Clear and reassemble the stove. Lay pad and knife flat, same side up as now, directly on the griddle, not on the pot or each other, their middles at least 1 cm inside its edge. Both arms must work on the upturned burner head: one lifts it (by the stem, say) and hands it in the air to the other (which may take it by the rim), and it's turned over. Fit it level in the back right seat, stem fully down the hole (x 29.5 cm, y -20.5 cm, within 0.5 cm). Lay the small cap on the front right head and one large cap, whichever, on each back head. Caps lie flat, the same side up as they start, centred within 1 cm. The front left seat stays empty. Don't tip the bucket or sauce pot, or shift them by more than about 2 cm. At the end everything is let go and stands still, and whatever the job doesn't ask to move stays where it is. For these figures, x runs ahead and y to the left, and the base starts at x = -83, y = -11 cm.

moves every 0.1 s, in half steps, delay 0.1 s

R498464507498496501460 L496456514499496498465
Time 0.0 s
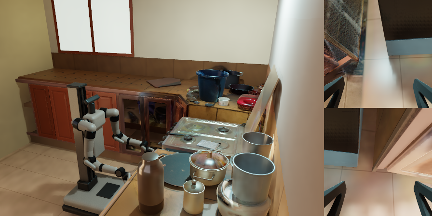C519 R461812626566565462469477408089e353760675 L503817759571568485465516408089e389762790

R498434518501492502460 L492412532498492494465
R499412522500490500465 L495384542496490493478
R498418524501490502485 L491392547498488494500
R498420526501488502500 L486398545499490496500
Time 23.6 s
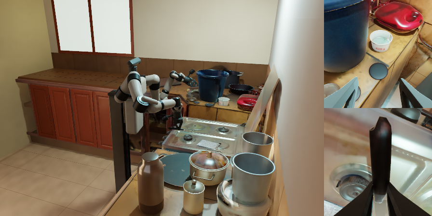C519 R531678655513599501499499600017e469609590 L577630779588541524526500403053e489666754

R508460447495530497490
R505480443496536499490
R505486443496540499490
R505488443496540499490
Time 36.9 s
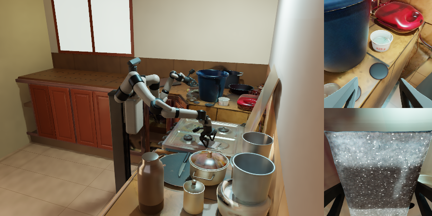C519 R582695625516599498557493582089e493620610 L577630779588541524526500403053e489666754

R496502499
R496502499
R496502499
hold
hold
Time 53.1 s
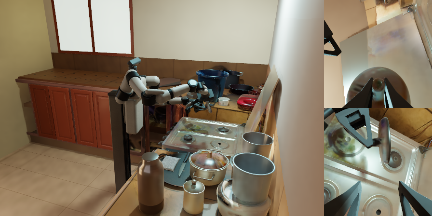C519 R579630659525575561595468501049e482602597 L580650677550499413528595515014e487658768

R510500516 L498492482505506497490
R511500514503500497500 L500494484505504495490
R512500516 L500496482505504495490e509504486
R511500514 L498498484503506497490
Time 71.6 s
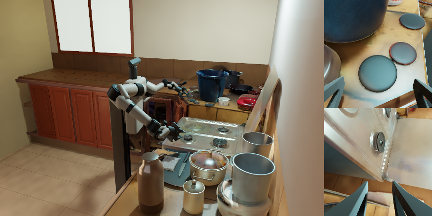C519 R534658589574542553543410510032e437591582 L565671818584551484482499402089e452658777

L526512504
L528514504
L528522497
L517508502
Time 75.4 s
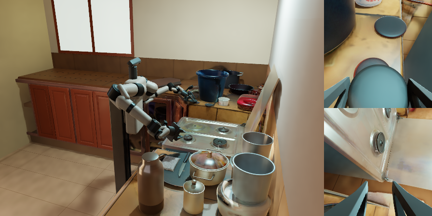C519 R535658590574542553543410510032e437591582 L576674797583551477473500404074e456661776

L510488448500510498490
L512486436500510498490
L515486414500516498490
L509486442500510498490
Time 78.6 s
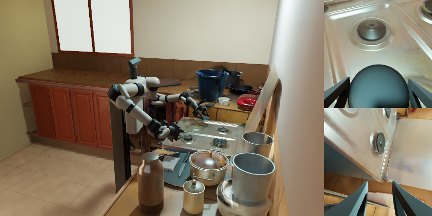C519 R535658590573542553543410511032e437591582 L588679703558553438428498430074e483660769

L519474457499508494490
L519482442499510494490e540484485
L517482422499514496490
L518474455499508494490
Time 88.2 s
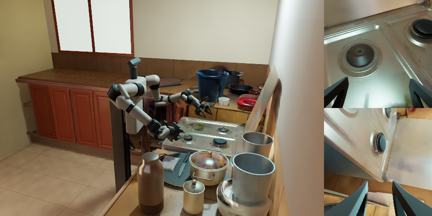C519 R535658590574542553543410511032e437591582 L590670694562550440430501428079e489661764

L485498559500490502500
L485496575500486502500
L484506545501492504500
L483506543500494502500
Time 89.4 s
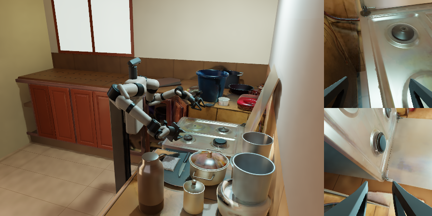C519 R534658589574542553543410510032e437591582 L585667729575550457449502414079e471663772

L483498551497492503500
L484496572499488502500e468492514
L486504538499494502500e479490515
L489504540500494502500
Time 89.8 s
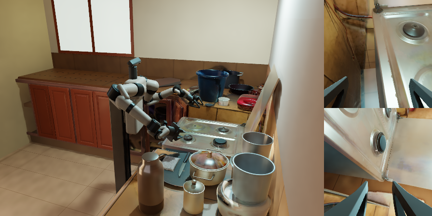C519 R534658589574542553543410510032e437591582 L582666740577550460454501411079e466663773

L489498556499490502500
L487496577500486502500
L487502540497494503500
L487506540497494503500
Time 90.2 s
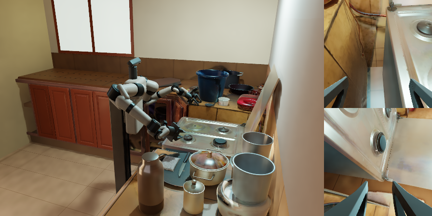C519 R534658589574542553543410510032e437591582 L580665751580550467461502408079e462662774

L486500555497490503500
L485498576499486502500e476490510
L489504542497492503500e482488510
L490504544499494502500
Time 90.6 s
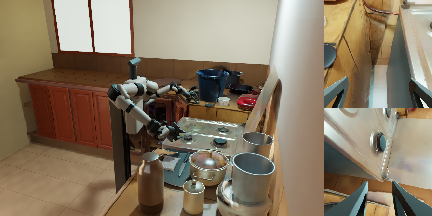C519 R534658589574542553543410510032e437591582 L578665763582551472468500405079e458662775

L489494556500490500500
L487494575500486500500
L491500541498494500500
L490500545498492500500
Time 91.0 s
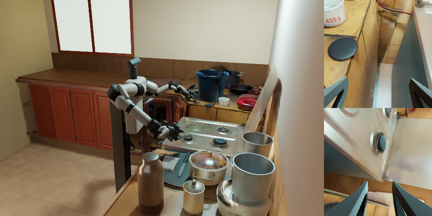C519 R534658589574542553543410510032e437591582 L576664774583551478474500403079e456661776

L489494558498490500500
L487494577500486500500
L492500545500492500500
L492500545500494500500
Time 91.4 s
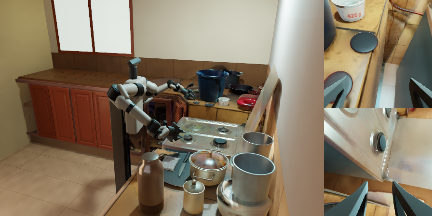C519 R534658589574542553543410510032e437591582 L574664786585551485482500402079e454660776

L490494554500492500500
L489494564500488500500
L492496543500492500500
L496498526
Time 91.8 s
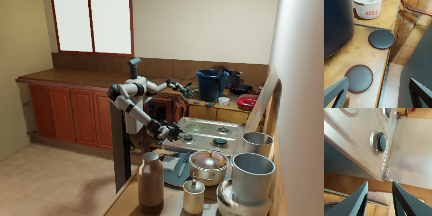C519 R534658589574542553543410510032e437591582 L572663795586550490488500401079e454660776

L503504520
L506508517500498500500
L505510519
L505508513
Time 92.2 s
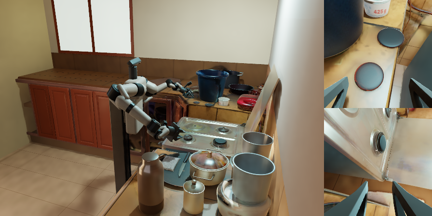C519 R534658589574542553543410510032e437591582 L572665799586551491490499401079e454659777

L506504515500498500500
L507506511500498500500
L507506511
L507502513
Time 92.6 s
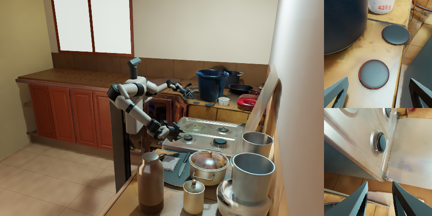C519 R534658589574542553543410510032e437591582 L573667802586551492492499400079e454659777

L506498509501498498500
L505496503
L504494499
L504494499
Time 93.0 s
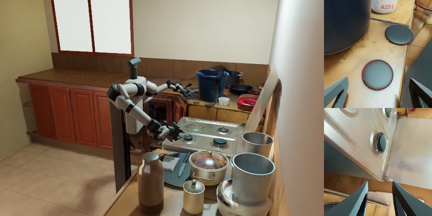C519 R534658589574542553543410510032e437591582 L573667803586551493492500400079e454659777

L504496499
L504496499
L502496500
L500496502
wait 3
L516514500
L531532501
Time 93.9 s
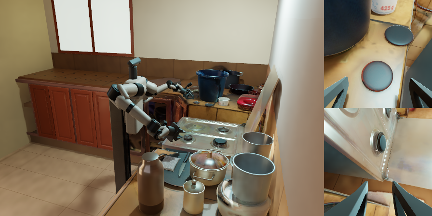C519 R534658589574542553543410510032e437591582 L575668803587550493492500400079e455659777

L521526501
L517516504
L523516503
L525524500
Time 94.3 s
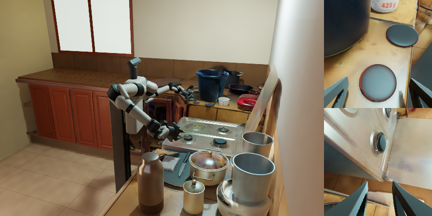C519 R534658589574542553543410510032e437591582 L579674802586550493492499400079e457659777

L514512505
L507510504
L505514503
L504518501
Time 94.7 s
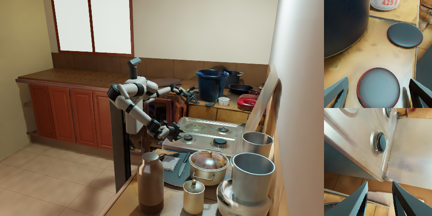C519 R534658589574542553543410510032e437591582 L581677802586550493492500400079e459659777

L505514503
L505512503
L505514503
L503514503
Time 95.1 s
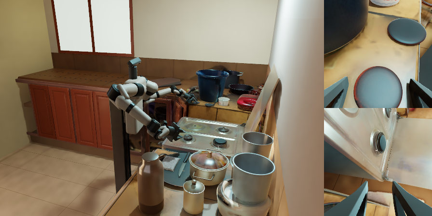C519 R534658589574542553543410510032e437591582 L583679803587549493492500400079e460660777

L500512502
L496512501
L496512501499500504460
L496510501499500504460
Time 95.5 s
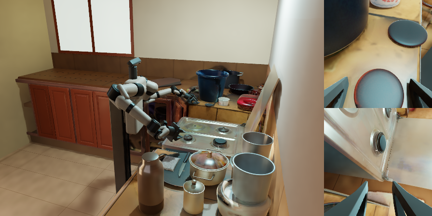C519 R534658589574542553543410510032e437591582 L583679803587548493492500400065e460660777

L496510501499500504460
L496510501499500504460
L496508501499500504460
L498506499499500502460
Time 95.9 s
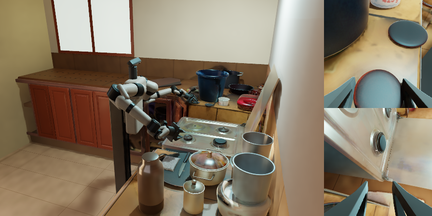C519 R534658589574542553543410510032e437591582 L583679803587549493492501400060e461659777

L498506499
L498506499
L498506500
L498506500
L498504500
L498504500
L496506501
L496504501
L498472499
L497438497
L499446461500510498490
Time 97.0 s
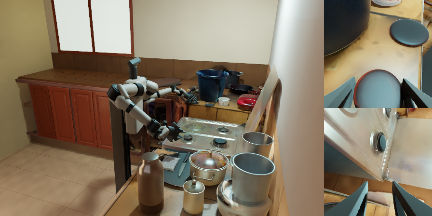C519 R534658589574542553543410510032e437591582 L581678804585553494494498400060e460659777

L506458429502520493490
L504480413501524496490
L500488438501516496490
L502484438501516496490
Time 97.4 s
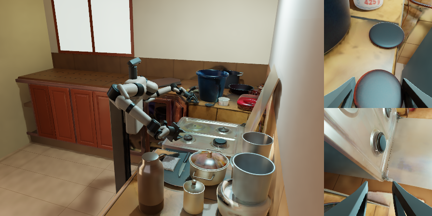C519 R534658589574542553543410510032e437591582 L581675792584553485483499401060e459659778

L501484426501520496490
L500482412501524494490
L501484436501518494490
L502482438501518494490
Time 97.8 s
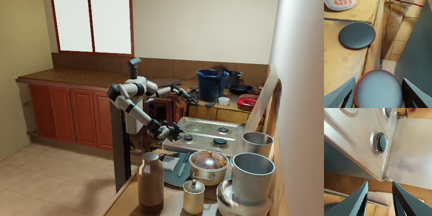C519 R534658589574542553543410510032e437591582 L580676780582553476473499404060e457659778

L501480428501520494490
L501480411501524494490
L503480434501518494490
L501480436501518494490
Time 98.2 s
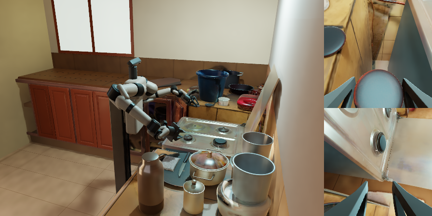C519 R534658589574542553543410510032e437591582 L579676767579553467462499407060e457659778

L499482426499520494490
L497482410499524494490
L501480434501518494490
L499478436501518494490
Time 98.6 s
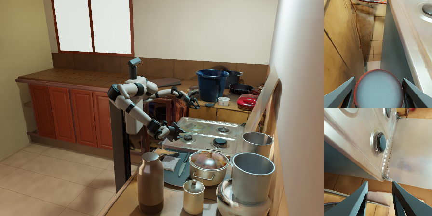C519 R534658589574542553543410510032e437591582 L578677755574553459452498412060e457659779

L499478426501522494490
L495480411501526494490
L499476436501518494490
L500474438500518492490
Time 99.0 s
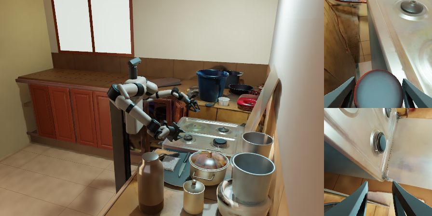C519 R534658589574542553543410510032e437591582 L576678742568553450442497419060e459657780

L497476429500520492490
L493478411501524494490
L498474441502516491490
L499472443502516489490
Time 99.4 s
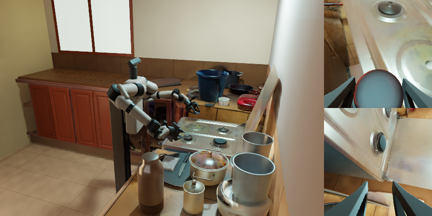C519 R534658589574542553543410510032e437591582 L574679730561553441433496426060e462656781

L494476432500520492490e525476517
L490476416500524492490e533470519
L499472443502516491490
L496474441500516492490
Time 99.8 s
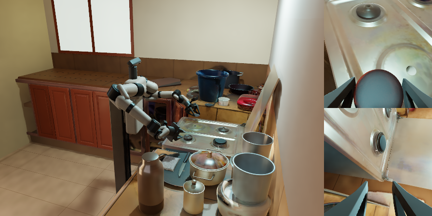C519 R534658589574542553543410510032e437591582 L571679718554553435424496435060e466653783

L492478432500518492490
L487476419500522492490
L497470445500514490490
L498470447500514490490
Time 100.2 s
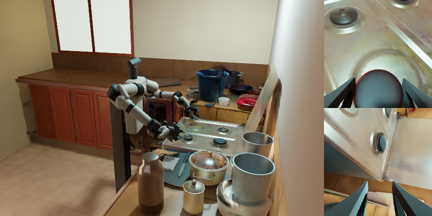C519 R534658589574542553543410510032e437591582 L568680706546553429418495444060e471650783

L493476434500518490490e541470507
L485476421500522492490e548468503
L498470449502514489490
L499468451500514490490
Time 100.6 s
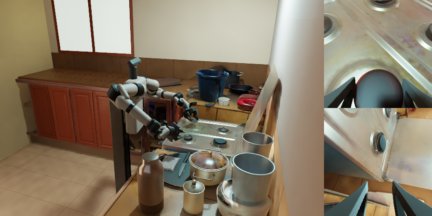C519 R534658589574542553543410510032e437591582 L564680694537553424412496454060e478647783

L489476437498518492490
L483476422496520493490
L495472446496514491490e533488490
L493472446496516493490e534486488
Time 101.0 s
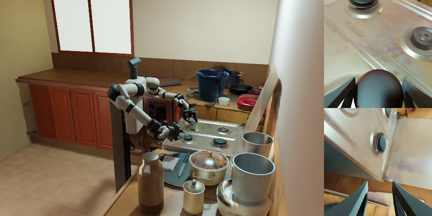C519 R534658589574542553543410510032e437591582 L559680681529552420407496464060e483647780

L490476439498518492490
L484474426498520492490
L491472443496516493490
L493474446496514493490
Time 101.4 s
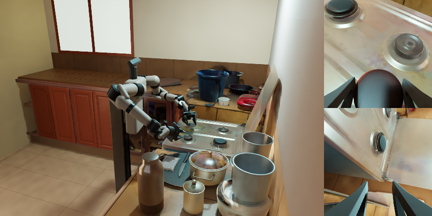C519 R534658589574542553543410510032e437591582 L555680670520552417403497474060e489648776

L489478437496518493490e537494473
L477478421495522495490e543496465
L495472446496516493490
L497468443496514493490
